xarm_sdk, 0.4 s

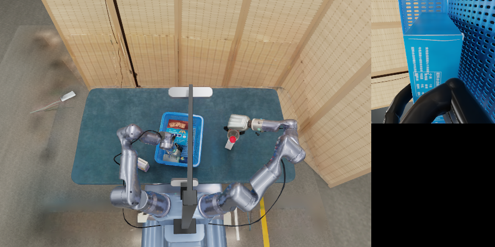R 385 -265 269, -31 6 -95, 28 96 -3, 55, tips -36 86 118, -50 133 130, -45 78 79, -57 79 65, -69 78 49. L 421 63 77, 95 13 -27, -28 4 -96, 46, tips 16 89 121, 34 129 137, 36 77 86, 48 79 70, 62 79 57. Camera -173 14 1372, 48 -1 -88, 1 -100 2
right.set_servo_cartesian([385.1, -264.6, 268.5, -178.2, -18.3, 163.0])
right.set_gripper_position(458)
right.move_thumb(-35.7, 86.3, 118.2)
right.move_index(-50.4, 132.7, 130.2)
right.move_middle(-44.9, 78.3, 79.3)
right.move_ring(-56.9, 79.0, 64.6)
right.move_little(-68.9, 78.3, 49.4)
left.set_servo_cartesian([421.0, 63.4, 76.9, -105.7, 4.1, -83.6])
left.set_gripper_position(388)
left.move_thumb(15.9, 88.7, 121.5)
left.move_index(34.1, 128.6, 137.2)
left.move_middle(35.6, 77.3, 86.1)
left.move_ring(47.6, 78.6, 69.9)
left.move_little(62.2, 79.3, 57.2)

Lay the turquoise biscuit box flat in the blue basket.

right.set_servo_cartesian([385.1, -264.6, 268.5, -178.1, -18.3, 163.0])
right.set_gripper_position(72)
right.move_thumb(-35.8, 86.1, 118.4)
right.move_index(-50.4, 132.2, 130.2)
left.set_servo_cartesian([421.3, 63.4, 80.4, -112.2, 5.9, -84.5])
left.set_gripper_position(734)
left.move_thumb(18.8, 79.9, 130.7)
left.move_index(33.0, 144.2, 137.5)
